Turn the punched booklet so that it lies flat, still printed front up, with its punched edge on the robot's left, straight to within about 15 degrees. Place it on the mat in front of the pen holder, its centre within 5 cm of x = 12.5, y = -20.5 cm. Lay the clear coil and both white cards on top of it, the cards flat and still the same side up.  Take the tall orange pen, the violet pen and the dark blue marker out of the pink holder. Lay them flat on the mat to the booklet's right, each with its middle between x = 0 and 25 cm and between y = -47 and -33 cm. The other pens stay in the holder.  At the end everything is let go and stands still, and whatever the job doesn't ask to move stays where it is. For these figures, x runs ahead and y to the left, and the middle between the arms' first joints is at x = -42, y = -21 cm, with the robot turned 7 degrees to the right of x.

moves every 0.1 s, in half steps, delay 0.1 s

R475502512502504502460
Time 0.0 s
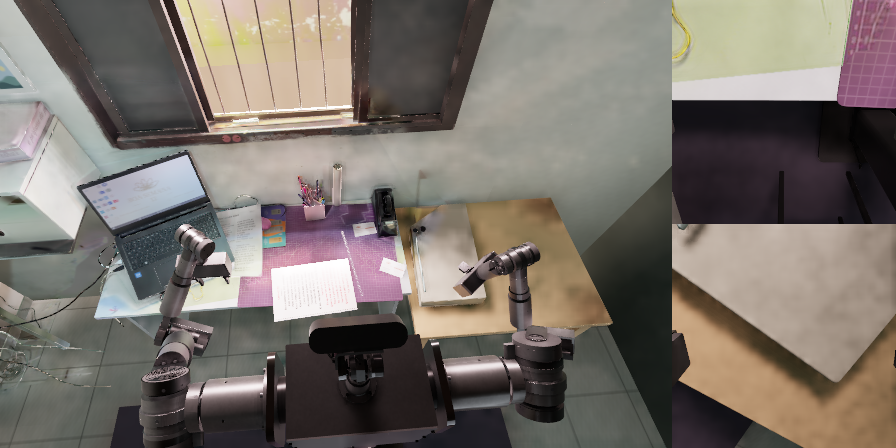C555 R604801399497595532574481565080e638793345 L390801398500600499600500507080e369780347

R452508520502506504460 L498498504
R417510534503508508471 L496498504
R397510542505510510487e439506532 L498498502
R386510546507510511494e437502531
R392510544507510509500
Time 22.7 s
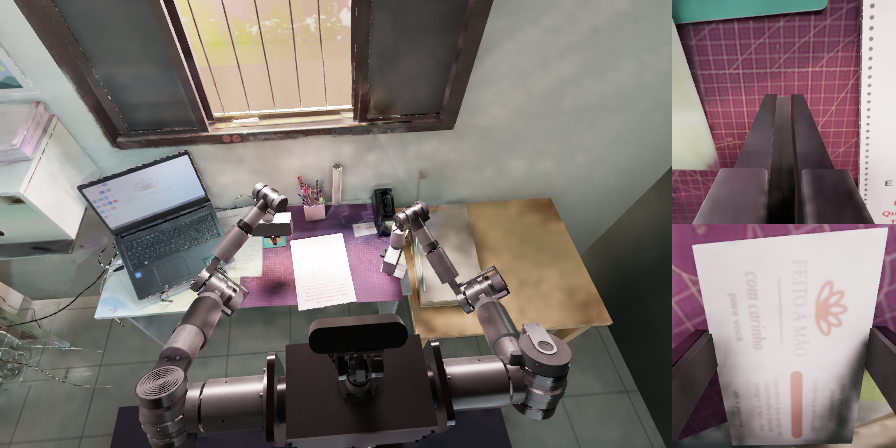C555 R547827426501600499538500593057e596779373 L437809443500600499600500501000e400752376

R429460489502476502500
R403478481500472500500e422484500
R391492478500468500500e410484493
R380496471500468502500
R386496475500470500500
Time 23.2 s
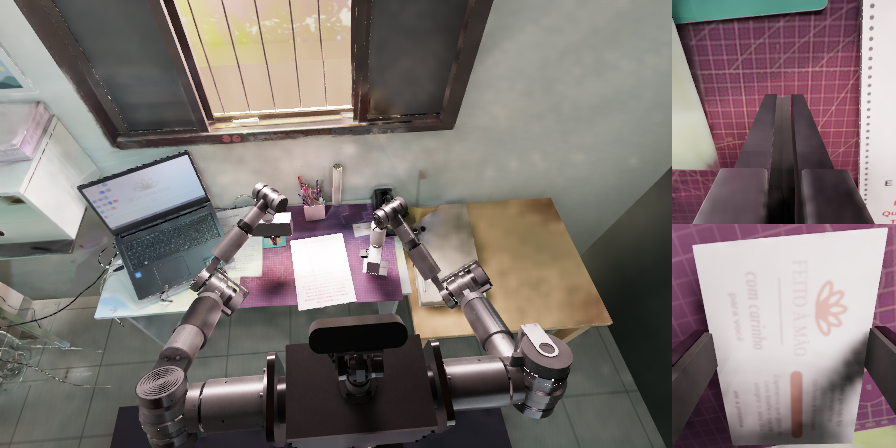C555 R526820422499600500515500599057e581774375 L437809443500600499600500501000e400752376

R388496476500468500500
R386496475500468500500
R397500476500472500500
R405502477500472500500
R443522486500484500500e450488476
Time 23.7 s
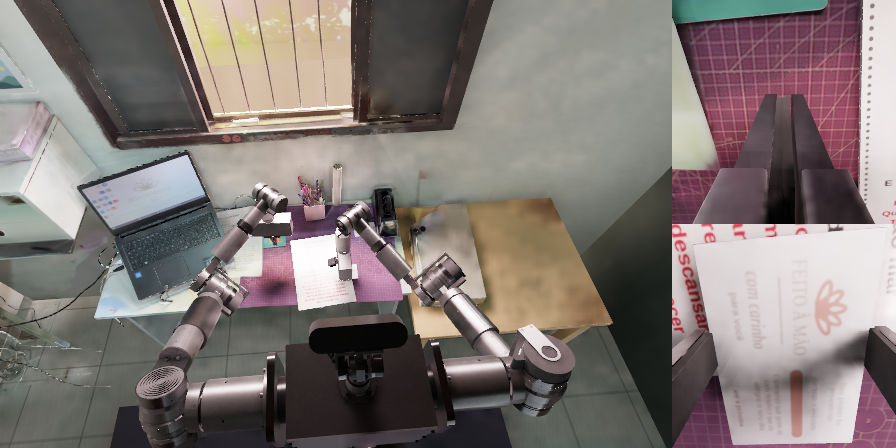C555 R498821417499600500488500599057e562766373 L437809443500600499600500501000e400752376

R476540494e474510476
R491534491
R498518494
R500506500500500500514
R500502500500500500509
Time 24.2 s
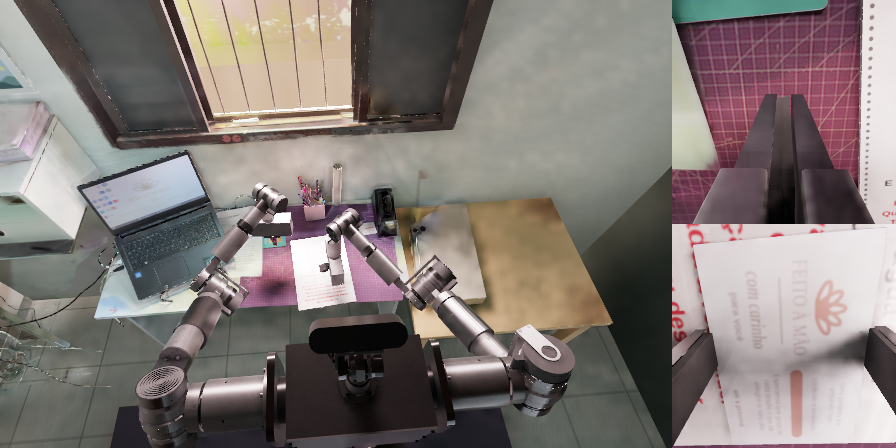C555 R493826416499600500483500599062e556765370 L437809443500600499600500501000e400752376

hold
hold
hold
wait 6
R502472502504500500500
R502444504
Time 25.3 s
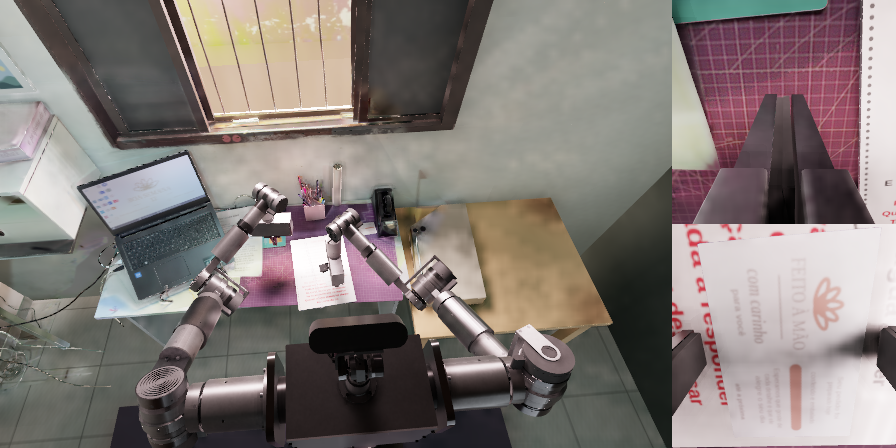C555 R493826416499600501483499599067e557765370 L437809443500600499600500501000e400752376

R519446538514500503460
R537454571522500504460
R554476588524500502460
R561488601526500502468
R564492603526502504484
